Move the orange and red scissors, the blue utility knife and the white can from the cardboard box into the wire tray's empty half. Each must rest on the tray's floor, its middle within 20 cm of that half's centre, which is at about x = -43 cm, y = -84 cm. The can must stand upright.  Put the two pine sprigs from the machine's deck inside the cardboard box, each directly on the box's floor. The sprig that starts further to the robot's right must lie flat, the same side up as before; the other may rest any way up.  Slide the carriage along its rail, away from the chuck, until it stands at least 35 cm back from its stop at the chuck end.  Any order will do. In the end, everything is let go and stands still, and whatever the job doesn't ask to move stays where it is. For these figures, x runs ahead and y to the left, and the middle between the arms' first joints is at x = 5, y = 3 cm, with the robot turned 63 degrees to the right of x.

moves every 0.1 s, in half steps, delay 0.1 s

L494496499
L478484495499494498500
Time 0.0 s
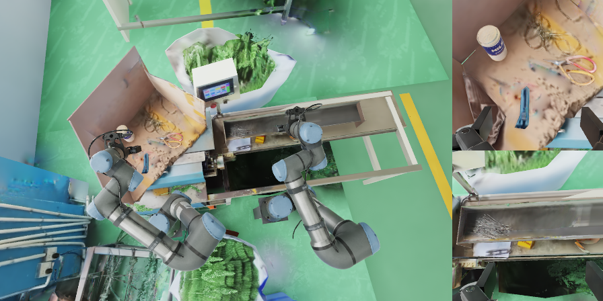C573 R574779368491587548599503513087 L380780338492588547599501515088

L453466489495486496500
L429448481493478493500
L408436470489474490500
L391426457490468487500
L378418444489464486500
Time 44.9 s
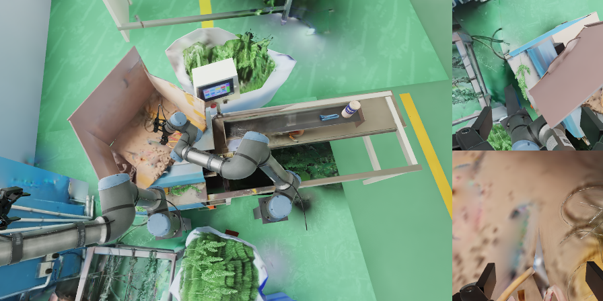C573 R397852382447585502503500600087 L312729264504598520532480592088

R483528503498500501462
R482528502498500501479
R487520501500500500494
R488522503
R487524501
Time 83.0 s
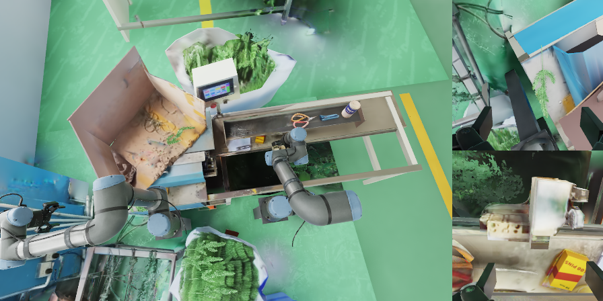C573 R589864372493599516403497477087 L292822259532593515528475593088

L593700520496504482500
L605682522497502483500
L614664523496502486500
L615642522496502486500
L611618520497504488500
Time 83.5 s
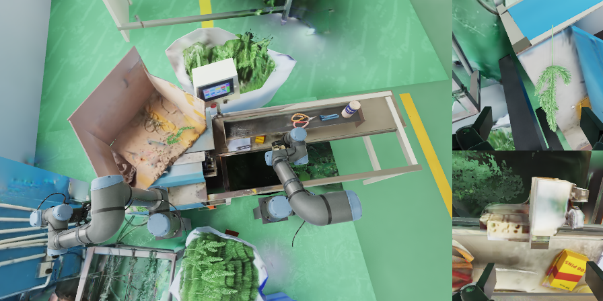C573 R589864372493599516403497477087 L314865264544589512527474593088

L602596516497502488500
L587574514497502492500
L567552510497500492500
L541530505
L517512501
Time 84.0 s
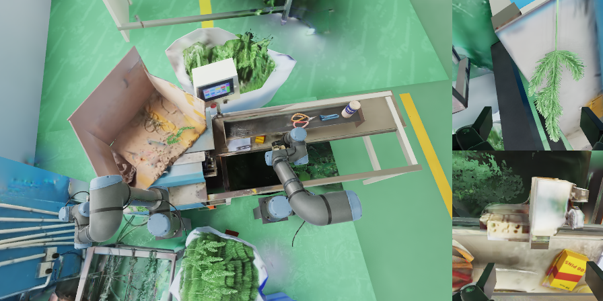C573 R589864372493599516403497477087 L334883268551585509527474593088

L504504500
hold
hold
hold
L507510500500502500460
L513520501500502500460
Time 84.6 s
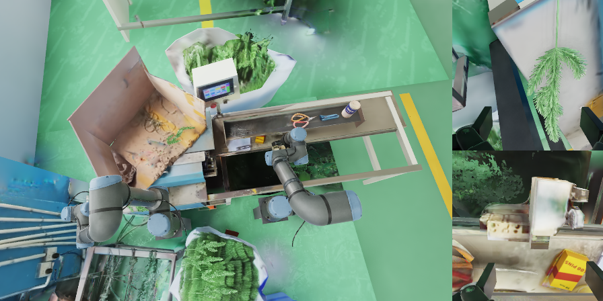C573 R589864372493599516403497477087 L336884268552585509526474593087

L518528503500500500460
L518528503500500500460
L518528503500500500468
L517528504500500500479
L518528503500500500493
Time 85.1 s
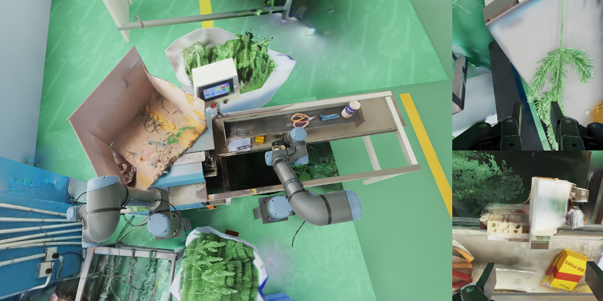C573 R589864372493599516403497477087 L339890268552585509527474593032

L514522503
L514522503
L514524503
L518530503
L518528503
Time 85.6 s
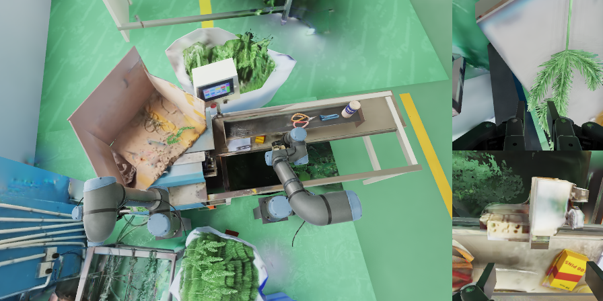C573 R589864372493599516403497477087 L343896269551585509527474593025

L518528503
L511518503
L506508501500500500475
L500500500500500500475
L500500500500500500476
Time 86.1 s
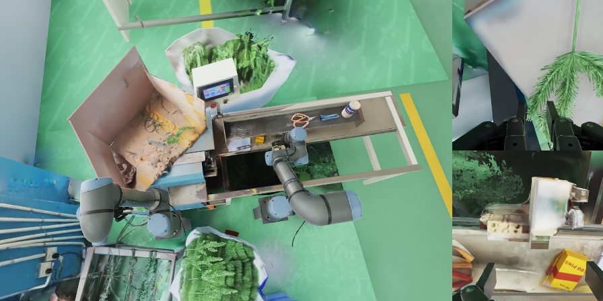C573 R589864372493599516403497477087 L346900269552585509527474593017

L498500501500500500491
L498500501500500500492
L500500500500500500492
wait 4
L480478494499516503492
L462454488500530504492
L446436484500540507492
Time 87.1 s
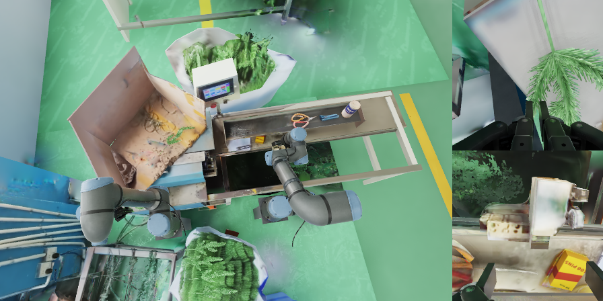C573 R589864372493599516403497477087 L344898269552585506532474591008

L448438485500540507492
L446438484500540507492
L446438484501540506492
L446438484501540506492
L447438486501542509492
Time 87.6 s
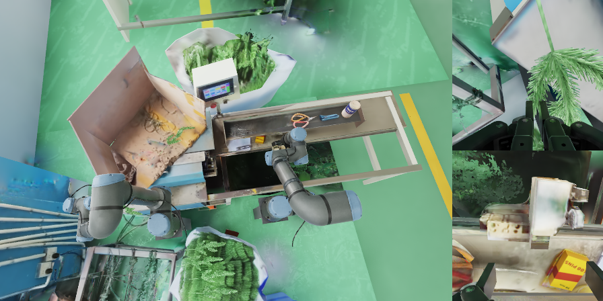C573 R589864372493599516403497477087 L332884265547588491560476576008

L464414492503532508492
L483390499504524507492
L497372502503518505492
L497372502504518507492
L497372502504518507492
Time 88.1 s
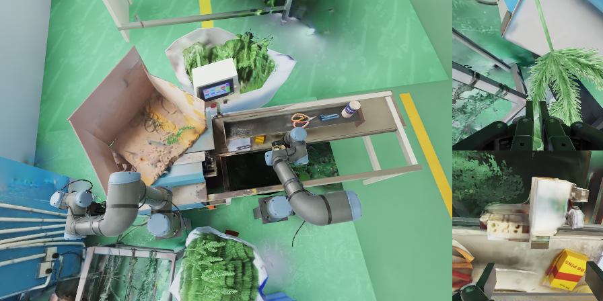C573 R589864372493599516403497477087 L326862264539590483577478560008

L495372503504518507492
L496374505503518505492
L495372503503518505492
L497372502504518507492
L497372502504518507492
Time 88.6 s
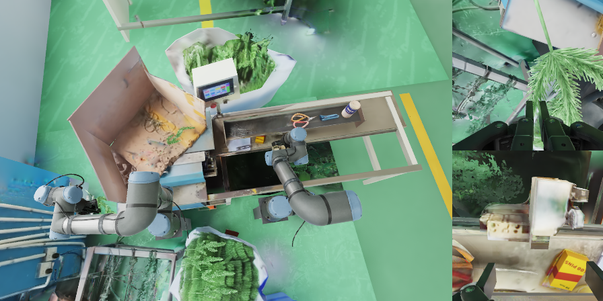C573 R589864372493599516403497477087 L326836264534592481584479550008

L497374502504518507492
L498372504504518507492
L498372504504518507492
L498372504504518507492
L497374502503518505492
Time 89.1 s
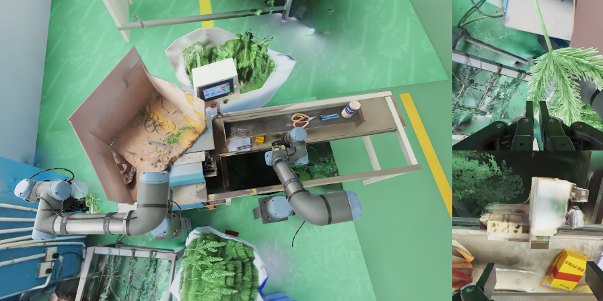C573 R589864372493599516403497477087 L325804265525595480592483535008

L497374502503518505492
L498372504503518505492
L498374504504518507492
L498374504504518507492
L498376504506518506492
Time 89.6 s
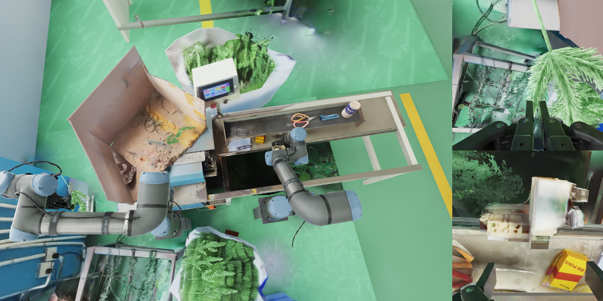C573 R589864372493599516403497477087 L325775266518596480597486521008

L497420502502510503492
L498468501
hold
hold
hold
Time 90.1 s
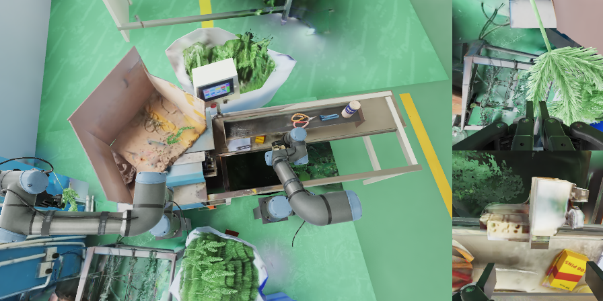C573 R589864372493599516403497477087 L324762266515597480598488515008

hold
L504500507500504500493
L513500525498510497493
L529500550495518496493
L545500576491526494493
L562500591489536493493
L577500601488542491493
L590498602483546492493
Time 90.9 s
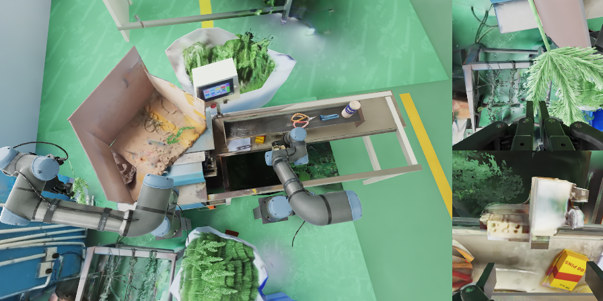C573 R589864372493599516403497477087 L333763281515595472599484497007

L599498598482548494493
L604496588481550496493
L607494577482550497493
L603494563483546499493
L593494551487542501493
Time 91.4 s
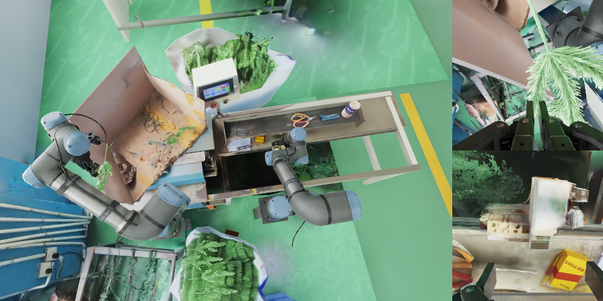C573 R589864372493599516403497477087 L354762300506590456591477466007

L580494537489536502493
L563496525489528502493
L539496513494516501493
L515498505497506499493
hold
